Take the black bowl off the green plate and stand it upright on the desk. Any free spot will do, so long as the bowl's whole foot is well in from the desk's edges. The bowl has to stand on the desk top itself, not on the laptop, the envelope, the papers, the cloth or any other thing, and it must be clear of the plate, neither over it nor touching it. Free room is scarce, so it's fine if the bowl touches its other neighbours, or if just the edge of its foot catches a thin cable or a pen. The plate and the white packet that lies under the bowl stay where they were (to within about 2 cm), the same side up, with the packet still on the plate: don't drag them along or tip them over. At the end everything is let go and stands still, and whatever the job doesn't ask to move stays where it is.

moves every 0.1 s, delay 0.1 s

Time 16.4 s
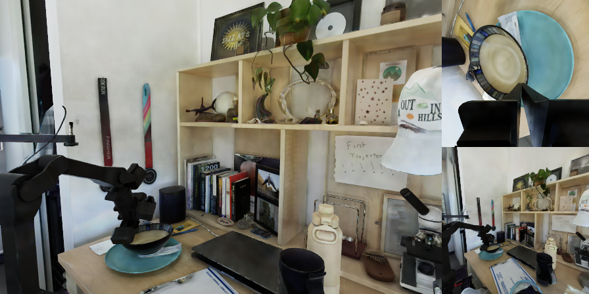C506 R427596447504588548501548412000

hold
hold
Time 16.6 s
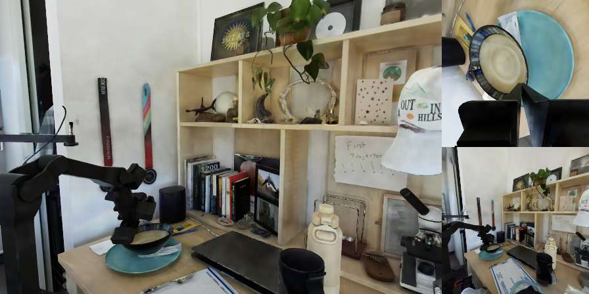C506 R427596447504588548501548412000

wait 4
R499507500501500499538
R498512501502500498538
R498515501501500498531
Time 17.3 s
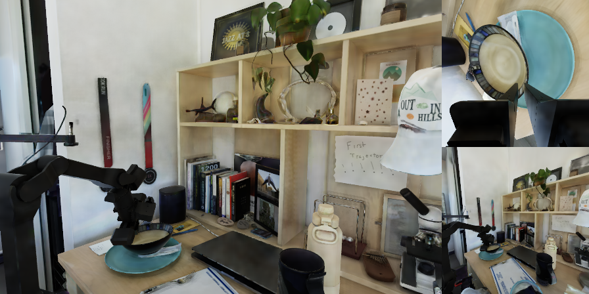C506 R427597447505587549501549413018

R499515500501500498509
R498513501
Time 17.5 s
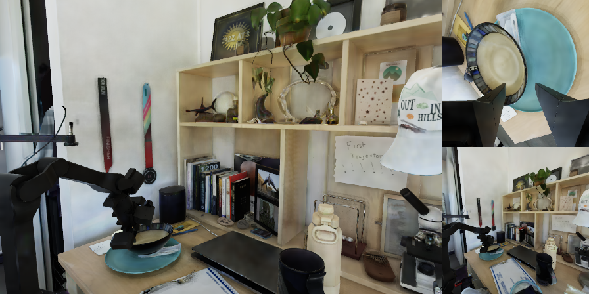C506 R427600447506587550502550413040

R499511500
R499509502
